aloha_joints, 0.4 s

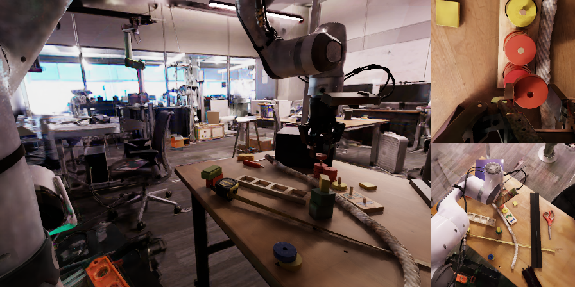R joints -2 35 -1 -90 1 125 -65, 700 -31 89, 0 1 -100, -88 48 0, 35. Camera 69 -308 265, 62 75 -22, 77 -64 -3
[-0.035, 0.610, -0.016, -1.568, 0.010, 2.183, -1.132, 0.44]

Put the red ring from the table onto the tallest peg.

[-0.051, 0.631, 0.005, -1.544, -0.020, 2.182, -1.107, 0.31]
